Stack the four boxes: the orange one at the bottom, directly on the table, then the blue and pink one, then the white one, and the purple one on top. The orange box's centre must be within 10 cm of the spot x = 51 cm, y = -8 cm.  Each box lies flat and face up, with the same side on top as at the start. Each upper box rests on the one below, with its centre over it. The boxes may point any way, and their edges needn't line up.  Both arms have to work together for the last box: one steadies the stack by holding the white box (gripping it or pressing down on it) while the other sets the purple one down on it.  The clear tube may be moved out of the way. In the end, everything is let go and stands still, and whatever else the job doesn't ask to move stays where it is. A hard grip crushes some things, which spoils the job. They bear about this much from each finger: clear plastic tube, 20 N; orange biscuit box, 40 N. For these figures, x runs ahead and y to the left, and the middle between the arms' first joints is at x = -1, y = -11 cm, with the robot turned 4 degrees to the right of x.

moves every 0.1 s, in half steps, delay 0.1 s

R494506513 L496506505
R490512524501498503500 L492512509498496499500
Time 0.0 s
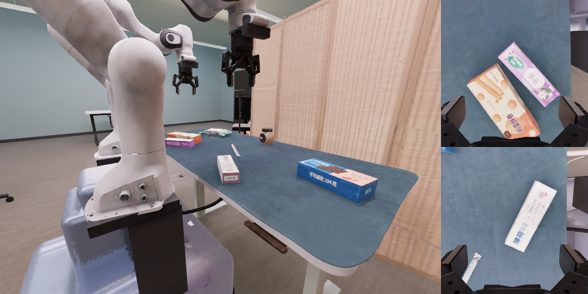C516 R517493411502600502416503446085e416412345 L450498512498600499413498450085e350412452

R472532564501492507460 L476530525497492497460
R459552600502490512460 L461548540494486493460
R447574634500486515460 L444568554492482492460
R439588650499486517469 L434580563491480490470
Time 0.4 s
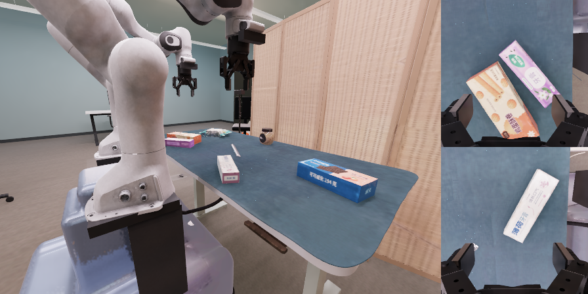C516 R513496419499600503418501442069e419411346 L448501516500600497416499446068e350412452

R438592658498486519478 L428584565491480490479
R441590662500486520487 L428586565491482490488
R444588665499486522500 L430586566493482491500
R444588665499486522500 L430588566492482492500
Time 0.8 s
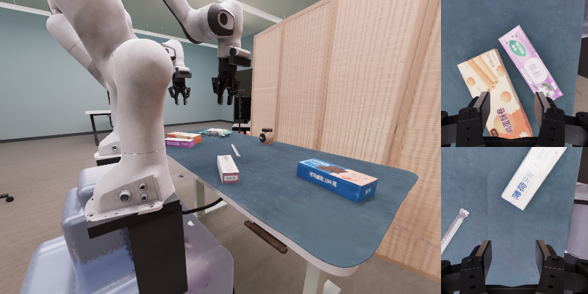C516 R504507438493600503423496436042e430406353 L440510524506600493422501437042e350412452

R445588668499486522500 L430588566492482492500
R444590670499486522500 L430590566492482494500
R442592671499486522500 L432590567490482493500
R441592673499486522500 L432590567490482493500
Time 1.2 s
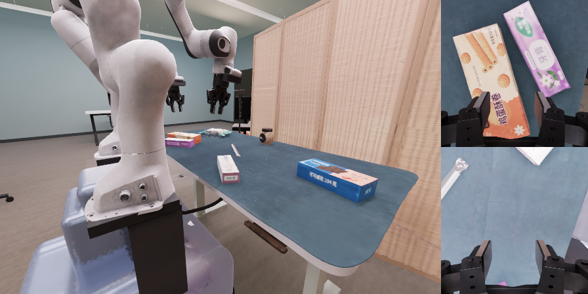C516 R494518461484599502431490429042e445404369 L430521534514599490430503429042e354409455

R441594673499486522500 L432590567490480493500
R440594674499486522500 L435590565489480491500
R440594674501486522500 L435590565489480491500
R439596676501486522500 L435588570490480493500
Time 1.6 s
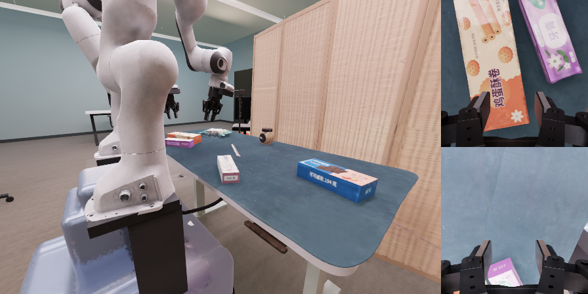C516 R483531486474597500440484421042e460410391 L419534545522597487440503420042e361406466

R442596675499488522500 L439584570489482495500
R443596673499486522500 L445582568491484496500
R450588657498488519500 L452574562492488499500
R456580638497488516500 L457568555493490501500
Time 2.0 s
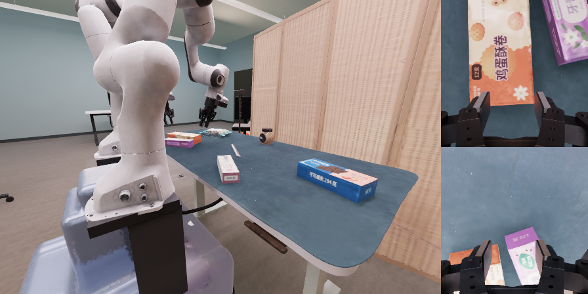C516 R473543510465594499449480416042e470422411 L411544553530594485450503413042e370405479

R472560601495490511500 L466552544495496502500
R484542573495494507500 L475540533497498503500
R494524543496496505500 L488526519
R500512524 L494516508
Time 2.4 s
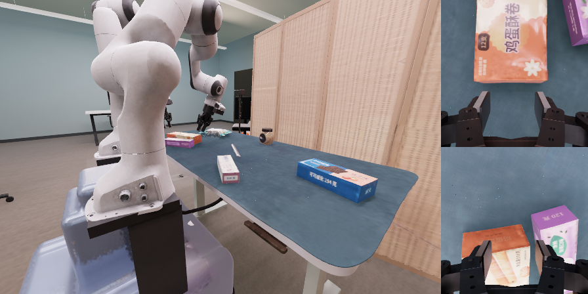C516 R468551523460592498454478414042e474434423 L406551559531594486454502411042e380406488

R502508510 L499510502
R501506503 L500506500
R500508500 L501506498
R500508500 L501506498
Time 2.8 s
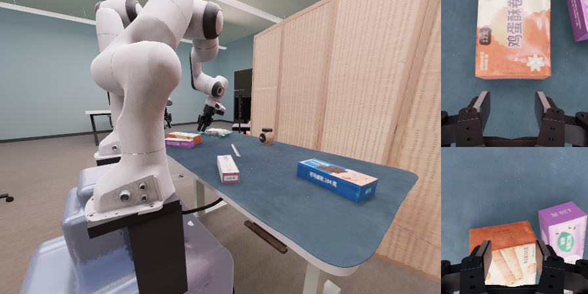C516 R468552526459591498455477414042e475437425 L405552560530594486454501411042e382406490

R500508500 L500504500
R499506502
hold
hold
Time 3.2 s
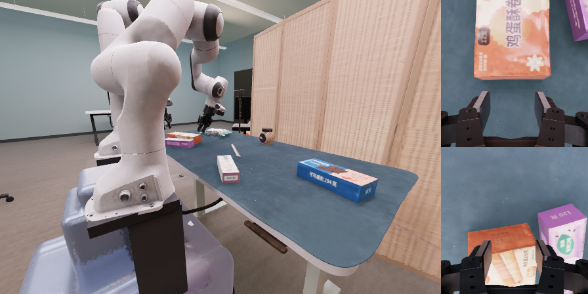C516 R468553526459591496455476414042e475438425 L405553560530594484453500412042e384406491

hold
hold
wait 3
R500510500 L502510501
R500520504 L503518503
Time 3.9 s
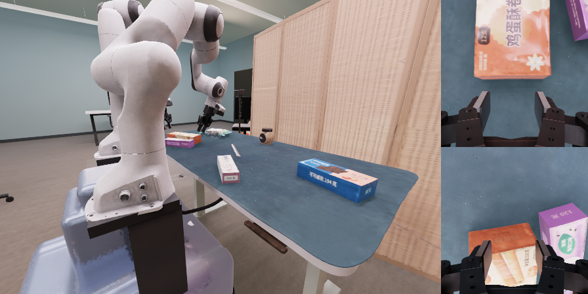C516 R468553527459591496455476414042e475438426 L405553560530594484453500412042e384407492

R501548509 L503546508
R500574515 L502572510
R494586519 L507586505498502506500
R490588524 L509592499498504510500
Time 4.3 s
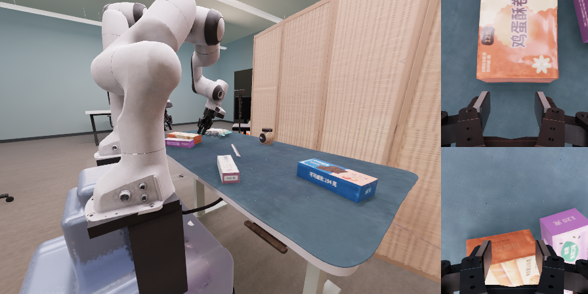C516 R468558526458591494455474414042e476441427 L407557561534593486455503411042e390408495

R478566530 L518572493498504510500
R470542535 L524552491499502508500
R466520538504500495500 L526528490
R467508536504500495500 L527514488
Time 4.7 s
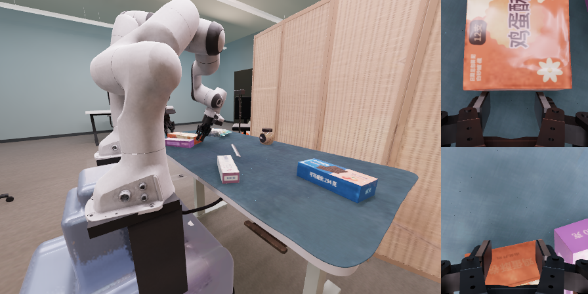C516 R465568528457590494456473415042e477447431 L410567559531594483453500412042e401413502

R468486530504502495500 L526488485
R466466524 L525466478500502500500
R462424516504506500500 L528422475498506499500
R459382509504508500500 L531382470496508498500
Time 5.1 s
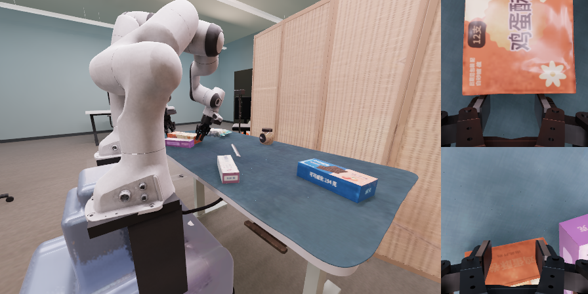C516 R464567530459591494455474415042e475447431 L410566560528595485453500412042e400413501

R461348499504514500500 L538348468498510495500
R462330488504518502500 L544330464498512490500
R477348462503526503500 L569346451497520488500
R490372441505534504500 L592370439495526487500
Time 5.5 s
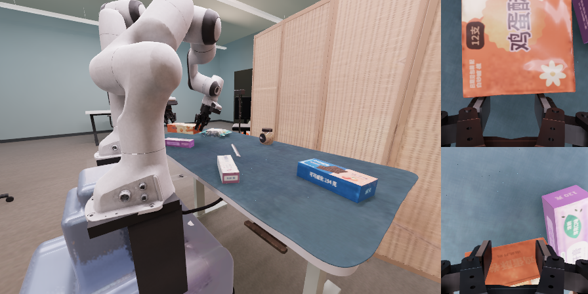C516 R464548530461592496450475417042e473438426 L411548563524596484447499415042e385407491

R512428418506542507500 L622426424495536491500
R525474402506550507500 L645472417493544497500
R533514399507554503500 L658514411493550501500
R536534402508556501500 L663540411492552503500
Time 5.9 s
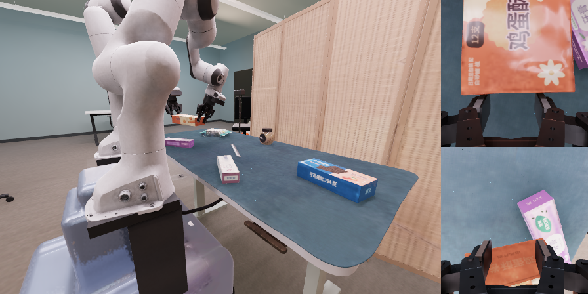C516 R471538518460592501437474427042e472425414 L425536559527594481434503425042e376405483

R534536410509556499500 L662552413492554503500
R532532420511556500500 L657560413492554503500
R532524431512556498500 L655562414492552503500
R536520437512556497500 L655562414492552503500
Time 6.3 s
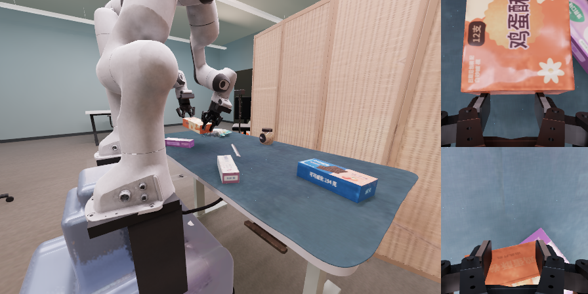C516 R481547501461591509421472445042e472419406 L447541552521595475418503443042e390406487

R538516442513554495500 L652560411492550503500
R543516447511552494500 L652558406491548505500
R546514450511548494500 L649556403489546504500
R551514452512546492500 L645556401489544504500
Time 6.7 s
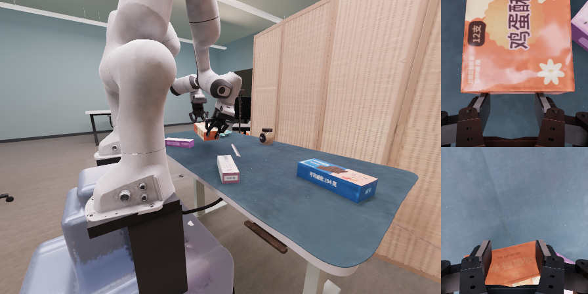C516 R488554488464591519410471466042e472416401 L468549546513595473406503465042e408411490

R554516456512540492500 L628556411488536503500
R555518458510532491500 L609558419488528503500
R544512473510522491500 L573550436488518503500
R532508487509512493500 L546542454489510504500
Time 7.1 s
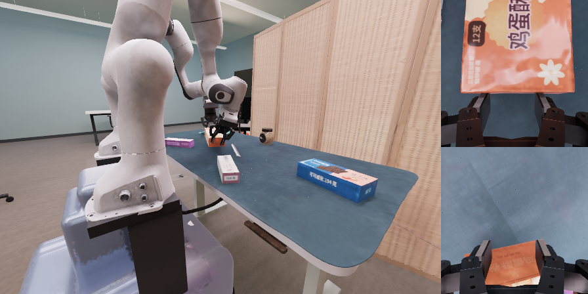C516 R495560477468591526406472483042e473416399 L486556538507595470402502482042e421418491

R521502502509508493500 L523524466490504502500
R513498510508504492500 L514510473493502501500
R510496511508502492500 L509500474494502499500
R509496510506502492500 L509496474494502499500
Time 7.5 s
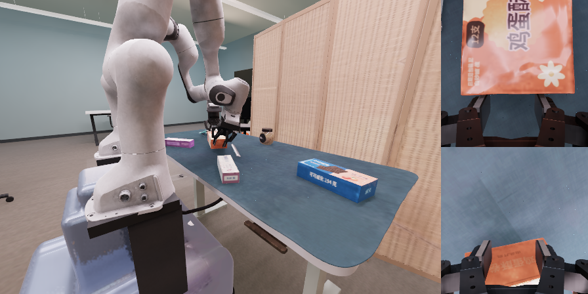C516 R497561475469591528405472486042e474416398 L489561536505595469401500485042e426421492

R509496510506502492500 L509496474494502499500
R509496510506502492500 L507496473494500499500
R507496509505502493500 L506498472494500499500
R506496511504502495500 L503498473493500501500
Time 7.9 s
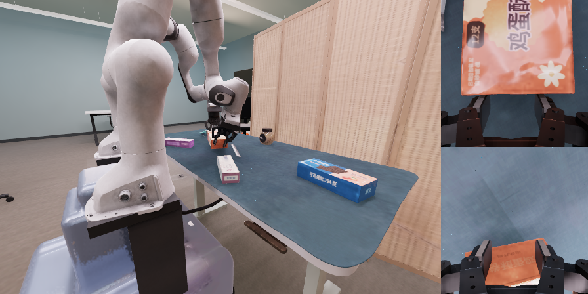C516 R498561475470591528405473485042e474416398 L490561536505595469401500485042e427422492

R503494512504502495500 L502498475493502501500
R503494512 L501498477495500502500
R503492514 L501498477
R503492514 L501500477
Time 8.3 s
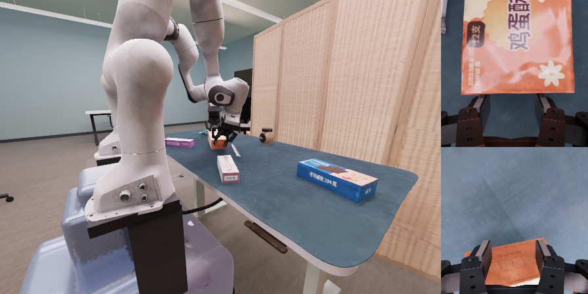C516 R498562475471591529404474485042e474416398 L490561536505595468401501485042e427422492

R503492514 L500500476
R501492513 L500500476
R501492513 L500500476
R501492513 L500500476
R503492514 L500500476
R503492514 L500500476
R503492514 L500500476
R503498514 L501506477
R504504515 L503512477
R505518518 L507526479
R507532518 L509538480
R508534521 L508542482
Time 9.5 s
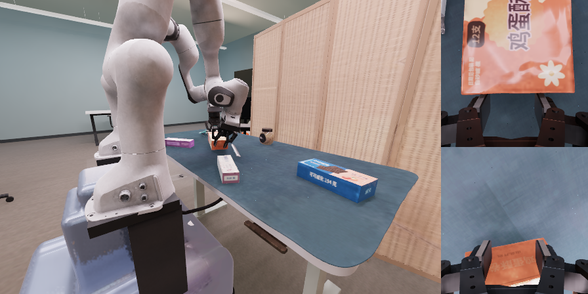C516 R498563474472592529404475485042e475416399 L490562536505595468401500485042e427422492

R508532523 L509540484
R510520517 L506528496
R511508509 L506516507
R514498488 L502506525
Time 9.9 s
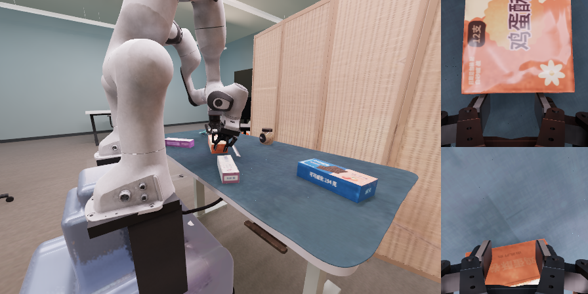C516 R498568474472592528404475486042e477419401 L490567535504594466401499485042e430425493

R515494465 L496498544
R517484451 L495484552
R516472437 L494472560
R525444426 L501436544
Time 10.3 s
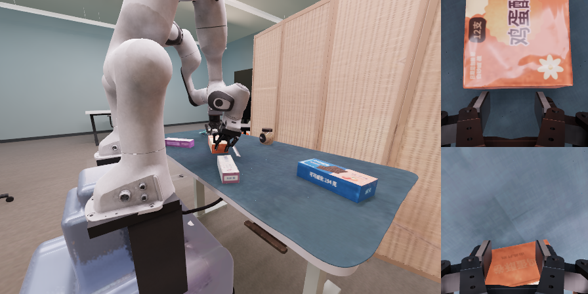C516 R500567473473591531404476486042e478418400 L490566537504593465401499485042e430425494

R532418416501496498500 L505404524
R559414395499492497500 L523380486506496501500
R580420371500490496500 L540370454506490501500
R595444351498488495500 L559396419507488503500
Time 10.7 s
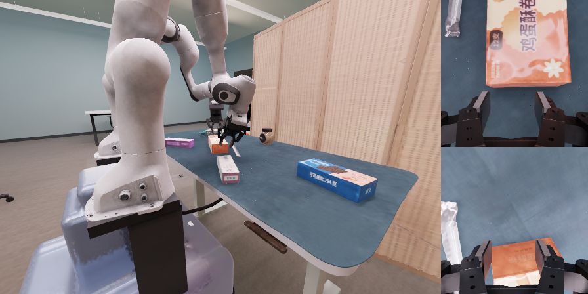C516 R508558466474591532404478484042e474413393 L494555537506593463401501486042e426422493

R601466341498488495500 L568426394509486504500
R599482340498486495500 L572466379508486506500
R597492346498486495500 L575492376508484506500
R596494354499486497500 L579508384512484503500
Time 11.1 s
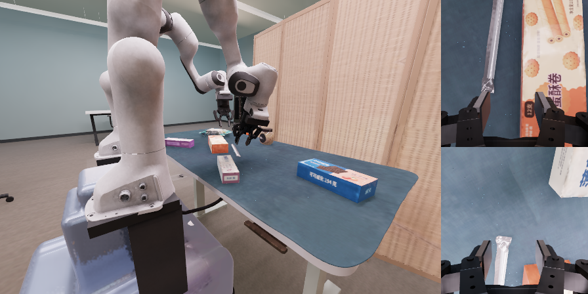C516 R526552446477592532403483480042e473410384 L507543518507592462402500482042e422417486

R597494361499486497500 L585512389511482500500
R604494366501486498500 L592514392511480500500
R607496368501486498500 L600516395509480499500
R610502367501486498500 L608516396509480499500
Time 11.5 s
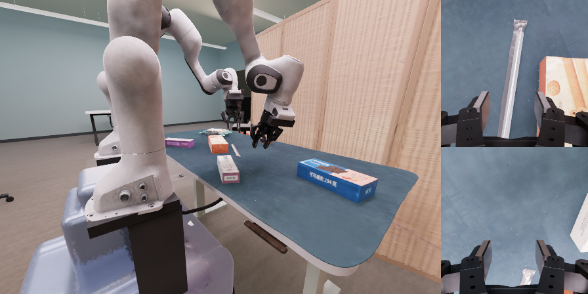C516 R543550427480593531404488475042e477410379 L519543494506593463403498478042e425418479

R610506367499486497500 L616516398508480497500
R610510367499484497500 L621518396508478497500
R609510368498484499500 L624518394508478497500
R609510368500484500500 L627518393508478497500
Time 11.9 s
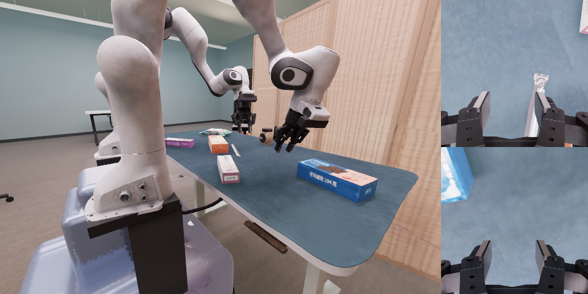C516 R561549409483593531405493469042e484413375 L533544473508593464404497472042e431422473

R612510367500486500500 L628518394508480497500
R612510366500486500500 L630520395509480495500
R612510366500486500500 L632520396509480495500
R612510366498484499500 L634520397511482496500
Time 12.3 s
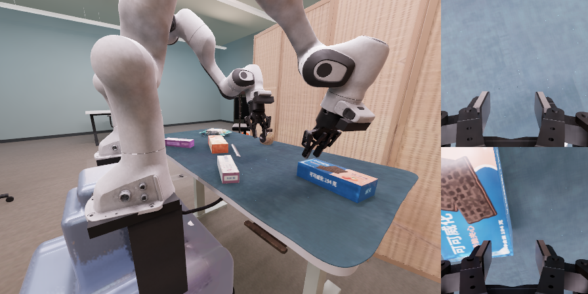C516 R579548391485594532407497464042e493418371 L548546451509593464406496466042e439429466

R613510364498484499500 L637520396511482496500
R612512366497486501500 L637520396511482496500
R610512367497486501500 L637520396509482495500
R597520381499488502500 L625524412509484495500
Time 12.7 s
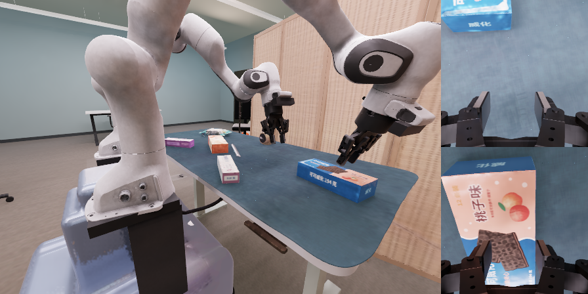C516 R594548376487594532408501460042e502425367 L561547432511593465408497461042e446439459

R583526394498490504500 L613528429509486495500
R554530421496492505500 L590528463509490495500
R531532444495492507500 L571526492509492495500
R511524464495494507500 L555518515509492495500
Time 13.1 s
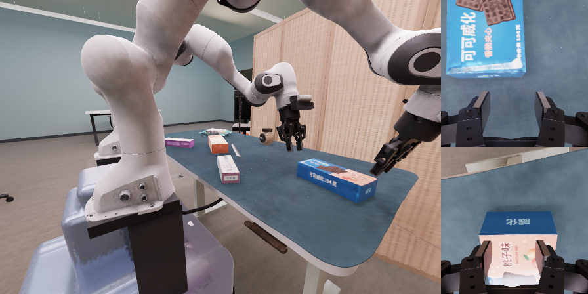C516 R609550361488594533410504457042e512435361 L573551415512593466409496458042e453454453

R498514473495494507500 L544506525509492495500
R491506475495496507500 L536498528509492495500
R489502476495496507500 L533494530509492495500
R487500475495496507500 L529494530509492495500
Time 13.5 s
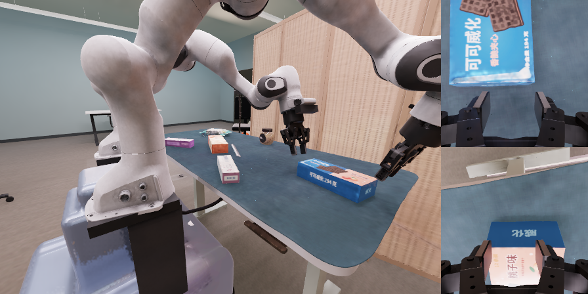C516 R611552360488594533410503456042e514439361 L576553413512593466410496457042e455459452

R485502474495496507500 L526496531509492495500
R489502476496498505500 L521498527506494496500
R493502482 L516500518503496497500
R496502489 L510500507
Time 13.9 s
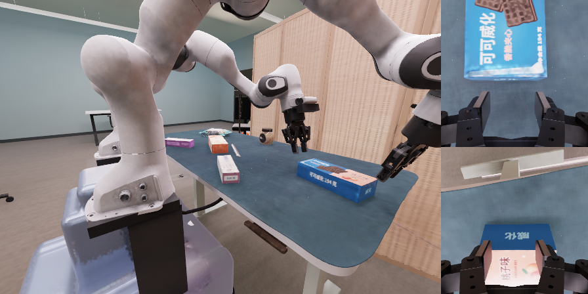C516 R610552358485594531411501455042e514439361 L578552417514594469411499455042e456460453

L504502500
hold
hold
L500498496
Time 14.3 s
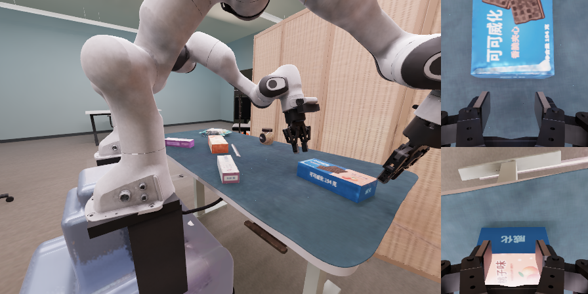C516 R610552357485594530411500455042e514439361 L579553418515594470411499454042e456461453

L500498496
L500498496
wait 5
R503510503 L502510501
R506520502 L504520500
R508550506 L509548499
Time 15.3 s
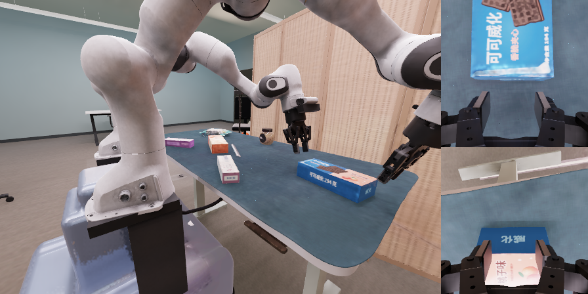C516 R610553357484594530411500455042e515440361 L579553417515594470411500454042e456462453

R512574507 L515572496
R512586512 L517580490
R510586517 L520580485
R503562528 L524558475
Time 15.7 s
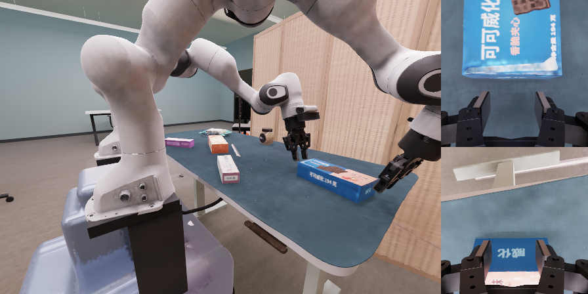C516 R609560358483594530411498454042e517443361 L579560417515594470411499454042e457467452

R499538539 L529534469
R496514544502502494500 L530512465
R491502546502504494500 L529502463
R482482542502506496500 L519480467
